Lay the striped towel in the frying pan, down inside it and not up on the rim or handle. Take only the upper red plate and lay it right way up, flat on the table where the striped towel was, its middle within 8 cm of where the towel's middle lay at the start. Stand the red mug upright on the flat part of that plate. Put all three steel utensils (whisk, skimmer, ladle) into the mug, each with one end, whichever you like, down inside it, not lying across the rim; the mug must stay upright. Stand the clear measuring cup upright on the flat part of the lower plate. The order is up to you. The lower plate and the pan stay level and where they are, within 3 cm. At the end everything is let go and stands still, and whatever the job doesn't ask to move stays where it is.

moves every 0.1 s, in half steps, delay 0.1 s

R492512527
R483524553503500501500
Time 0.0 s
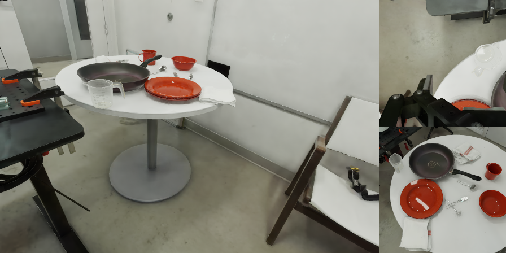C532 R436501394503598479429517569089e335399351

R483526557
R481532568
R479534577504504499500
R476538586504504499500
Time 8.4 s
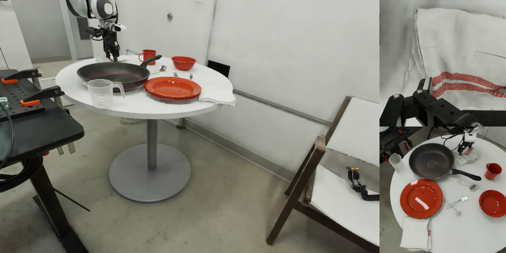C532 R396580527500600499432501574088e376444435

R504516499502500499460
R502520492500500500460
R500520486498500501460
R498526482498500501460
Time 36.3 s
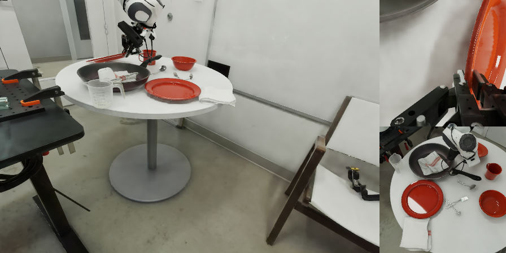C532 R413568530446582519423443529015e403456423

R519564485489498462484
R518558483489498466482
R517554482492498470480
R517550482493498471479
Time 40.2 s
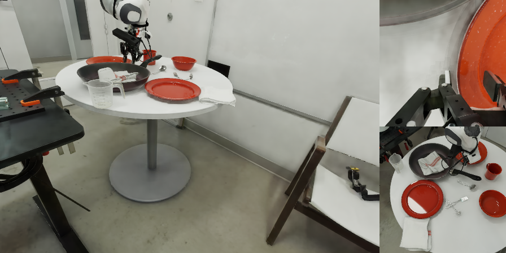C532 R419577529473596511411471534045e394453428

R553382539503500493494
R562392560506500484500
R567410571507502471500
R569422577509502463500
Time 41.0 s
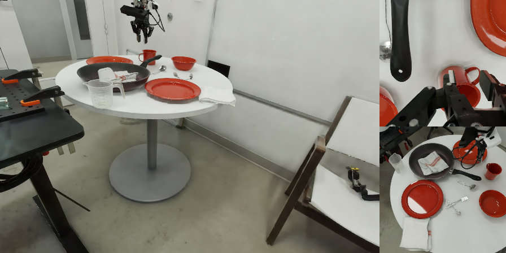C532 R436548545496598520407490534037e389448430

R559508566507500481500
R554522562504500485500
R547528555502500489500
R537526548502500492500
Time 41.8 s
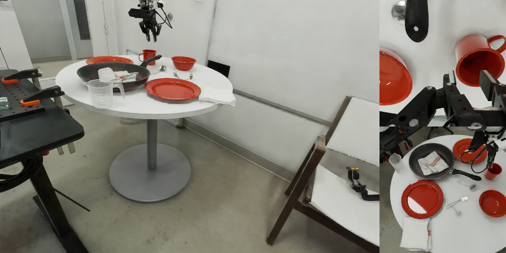C532 R448549558508597524407499536037e388467436

R515520522
R511520517504496495500
R508518512502496496500
R503514505
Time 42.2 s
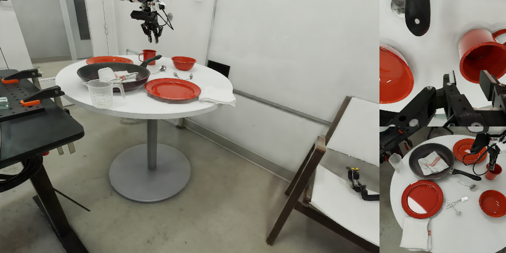C532 R450551560509596525407499537037e388478437

R501508502
R499504498
R498504497496496498500
hold
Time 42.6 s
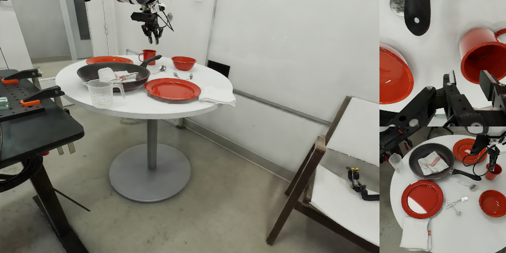C532 R450552560509596525407499537037e387482437

R502496503
R504492502
R504492502
R503494501
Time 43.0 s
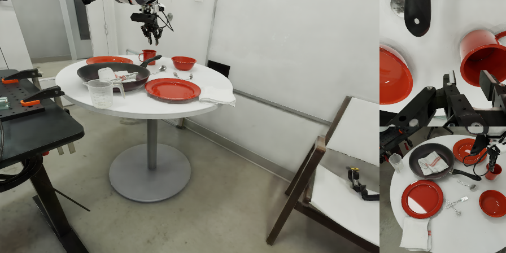C532 R450553561510596525406501535037e387484438

hold
hold
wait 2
R496508498504510499500
R495514503504516499500
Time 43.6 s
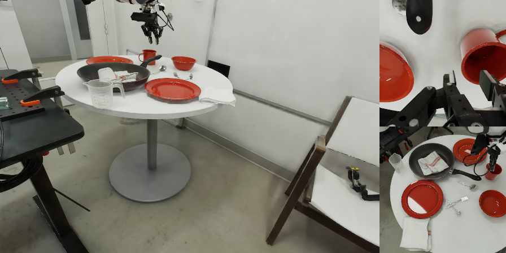C532 R450552561511596525406501535037e387484438

R494514499508518497500e505392497
R488516493511530495500
R482516488511538495500
R477518480510546493500
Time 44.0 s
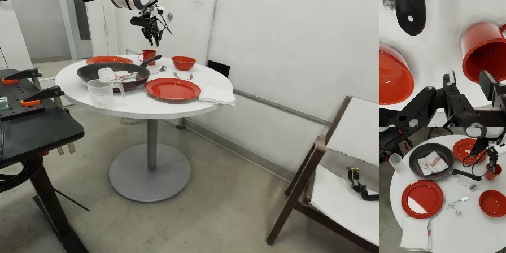C532 R451556563515594530410500544037e387479438

R473520477512548492500
R477526480512546492500
R482532481512544492500
R493534486508532494500
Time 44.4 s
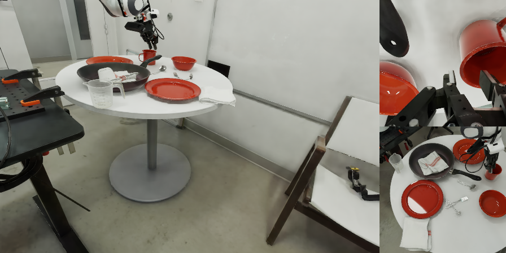C532 R448561563525592531422500562037e383471439

R500532493505520497500
R506526501503510498500
R509520506504506499500
R508518512506504498500
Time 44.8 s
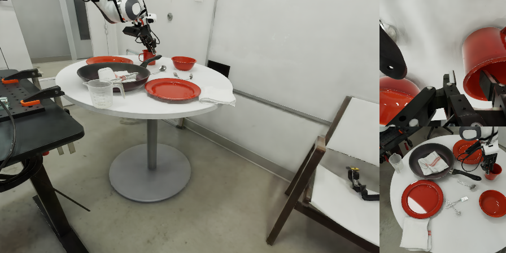C532 R448566561529591529428500569037e381472440

R507518514506504498500
R507518514506504498500
R508518516504504499500
R510520515504504499500
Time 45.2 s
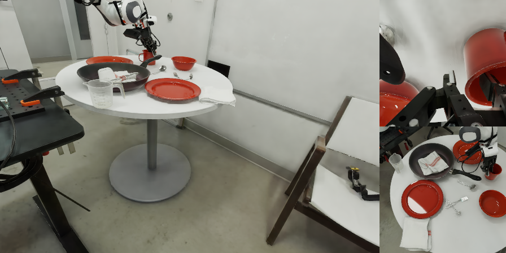C532 R449569562529591530428500569037e382476440

R509518513
R507512510
R503506508
R502502506503504501463
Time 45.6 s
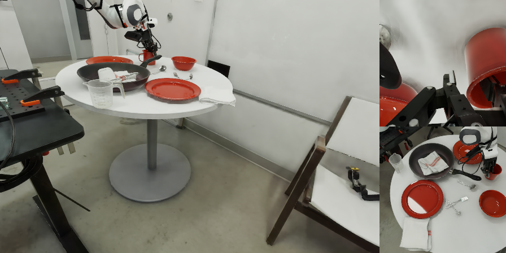C532 R450571563530590531428500569037e382481440

R501498504501504502463
R499498503501504502466
R499500503501504502475
R498502501501504502484
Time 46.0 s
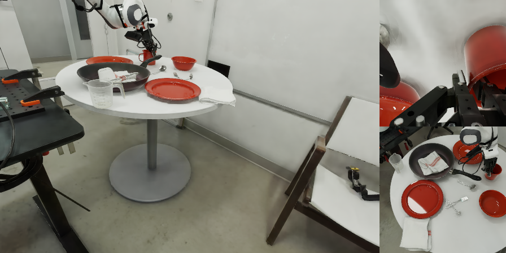C532 R450571564530590531428500570011e382482440

R500504500500502500493
R499504498500500500494
R499504498500500500494
R499504498
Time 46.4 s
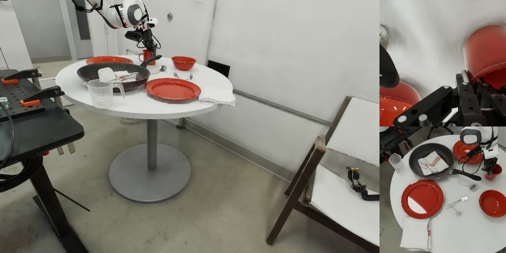C532 R450571564530590531429499571007e382482440

R499504498
R499504498
R499504498
R499504498
R499504498
R499504498
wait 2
R496470498
R495434496
R490388492
R486344490
R460352474
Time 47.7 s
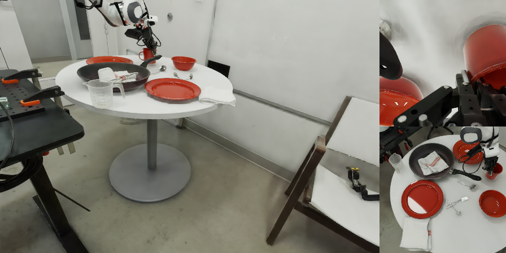C532 R450566564530590531429499571007e382477440

R437378456
R421412440
R412448427
R414470418
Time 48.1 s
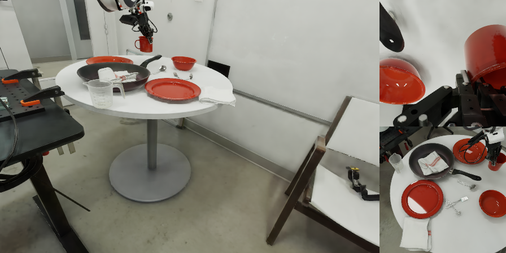C532 R443551563530590532428499570007e378459439

R415482413
R438480426
R439476428
R440472429
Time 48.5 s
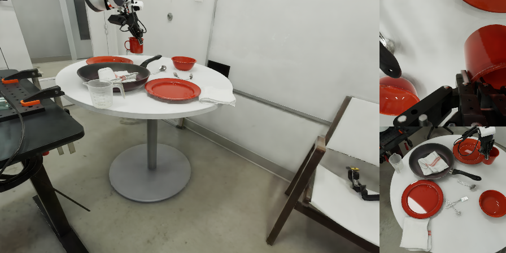C532 R430553555529591531428499570007e372446437

R432472428
R447470439
R444470439
R441472438
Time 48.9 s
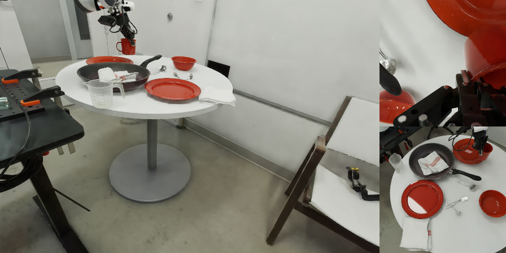C532 R420555548529591530428500570007e366439435

R435474433
R448472444
R446478445
R446484445
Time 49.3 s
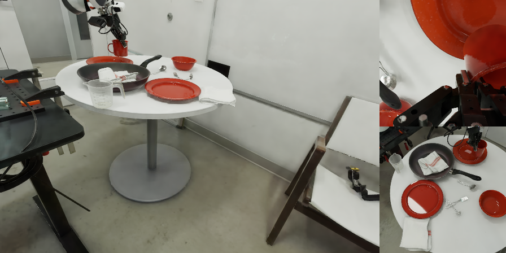C532 R410557541529591530428500569007e360434433

R442490443
R457486454
R471494464
R486500476504504499494
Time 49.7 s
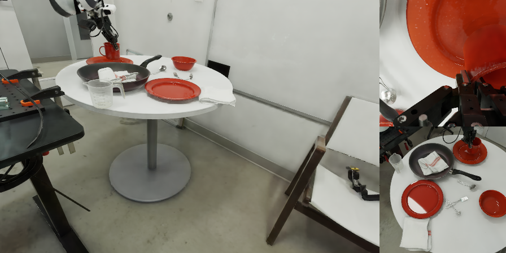C532 R401561534529591529428501569007e354431432

R495504482506504498494
R501504490506502498494
R505506497506502498494
R509502503506502498494
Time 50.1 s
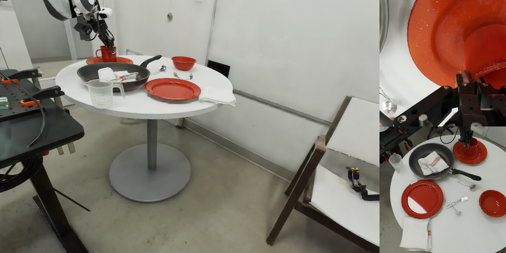C532 R398565530529591529428501570007e352432433

R512498507506502498494
R514490510506502498494
R512490511508504497494
R513490513508504497494
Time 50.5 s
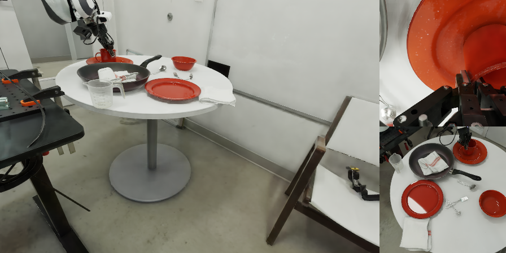C532 R397569529529591529428501570007e352434434

R513494513506502498494
R513494513505502497494
R514494510
R514494510
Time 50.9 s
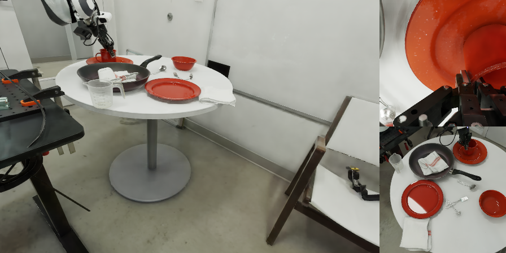C532 R397569530529591530428500570007e351434434

R514494510
R514494510
R513494508
R513494508
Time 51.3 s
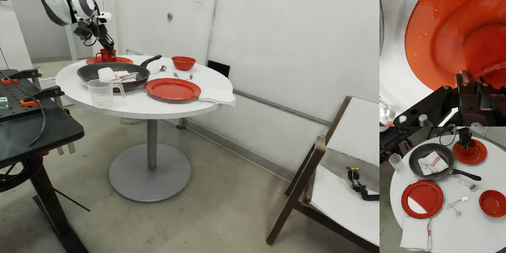C532 R398569530529591530428500570007e351435435

R510494508
R506494506
R502494503
R499494503
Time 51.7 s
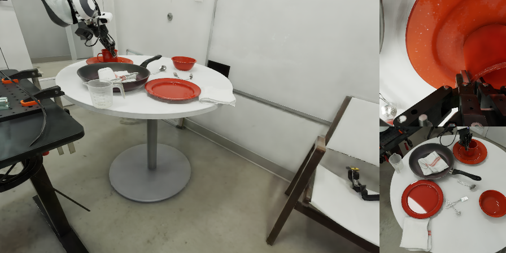C532 R399569530530590531429500570007e351435435

R498494501
R498494501
R498494501
R498496501
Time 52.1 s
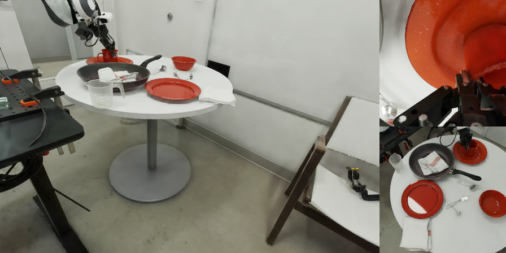C532 R399569531530590531429500571007e351435435

R498496501
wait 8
R499496498500500500529
R499496498500500500529
R501496497500500500527
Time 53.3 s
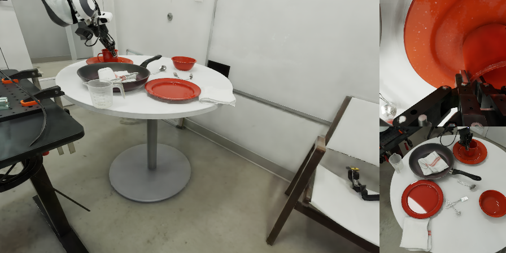C532 R399569531530590531429499571012e350435435

R499498496498500501518
R492470484498500501510
R482438473
R506406462498498501500
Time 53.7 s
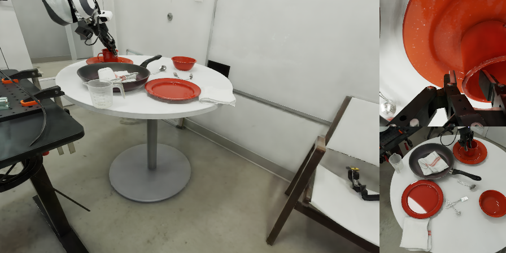C532 R399566532530590532429499571035e351434434

R532384452
R564412448496486501500
R584448449497476499500
R584482453498470501500
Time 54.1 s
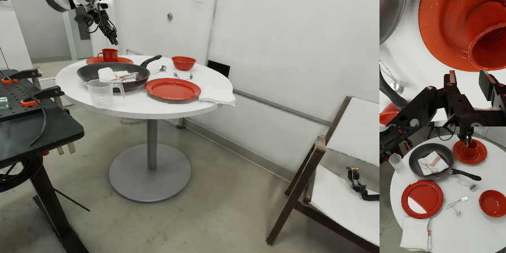C532 R404552528530589534427498568035e354425427

R585504462503464501500
R583514473504460499500
R573514480504462499500
R574512484507462500500
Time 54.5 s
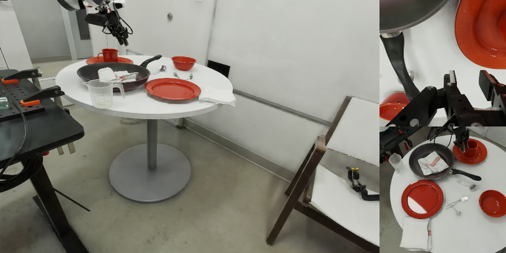C532 R418551522524589539417499555035e370422421

R574514489507460500500
R570516494507464500500
R580518497510462501500
R586520502510462501500
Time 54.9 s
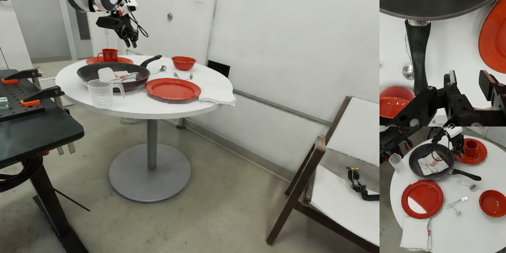C532 R429552517517589543408499538035e387424413

R583520505510464501500
R590520502510464501500
R593520502508462502500
R585518505509466503500
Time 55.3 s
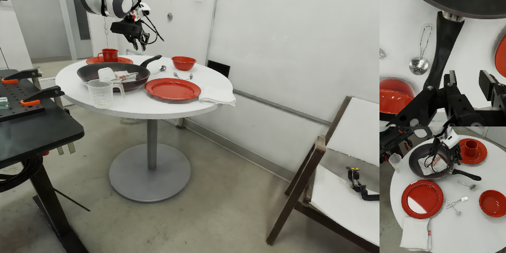C532 R441554514508587548402499519035e404431402

R595516506511466502500
R599516503511464502500
R593514505511468502500
R599514503511466502500
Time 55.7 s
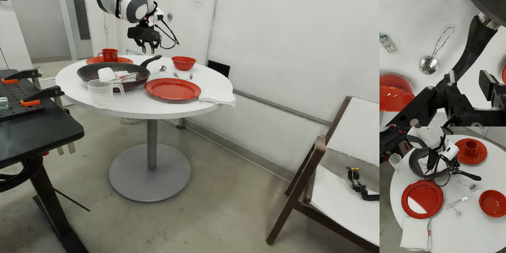C532 R452556512498586551400498500035e417442390

R602516501511466502500
R599514501511468502500
R604520497511472502500
R608524495511474502500
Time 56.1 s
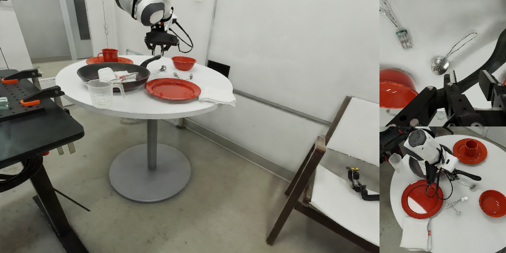C532 R464558510489585551402499481035e424454383

R611528493511474502500
R590524495509482503500
R590530495509488506500
R585534493506492506500
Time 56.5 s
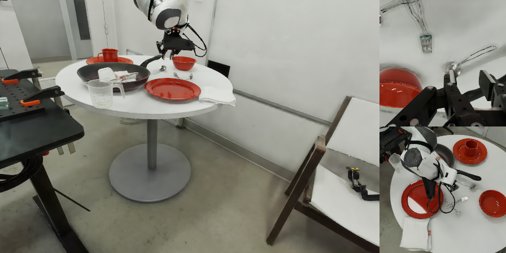C532 R476560508482584552406500467035e427465382

R584534492505494504500
R578534494505496504500
R567530496
R560528496
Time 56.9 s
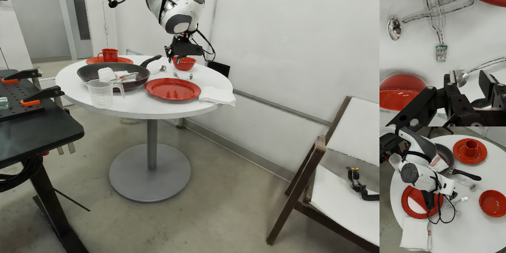C532 R485564507478583552408500461035e428473384

R552528494
R546526493
R542524491
R539522490
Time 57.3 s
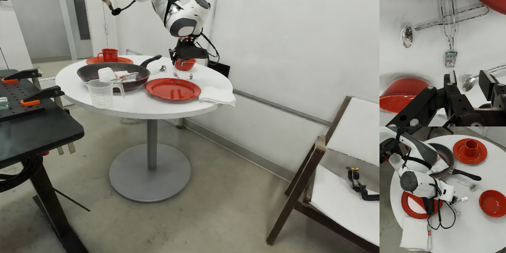C532 R489566507477582552408500460035e427478388

R538522489e490526528
R537522487e490526528
R533520485
R529518485
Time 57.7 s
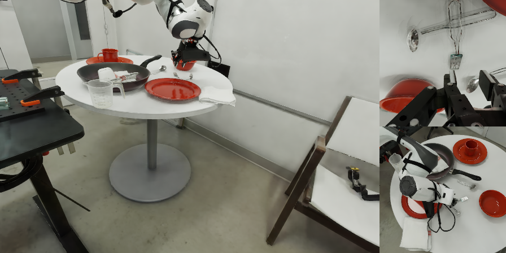C532 R492567507477581554408500460035e426480390

R524516486
R523516484
R522518483
R521518481
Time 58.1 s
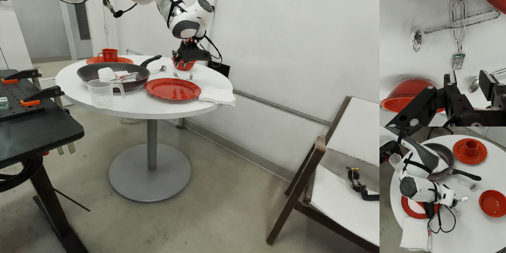C532 R493567507477581554408500461035e426480392

R517516486
R512510492
R504504499
R501500502
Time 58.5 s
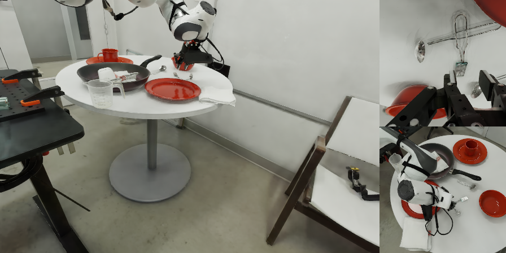C532 R495569505477581553407499462035e426482392

hold
hold
hold
hold
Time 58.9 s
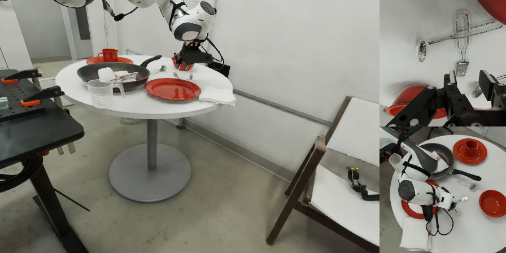C532 R495569506478581553407499462035e426483393

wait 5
R495524503
R493542507
R492548513
R496552515
R501548516
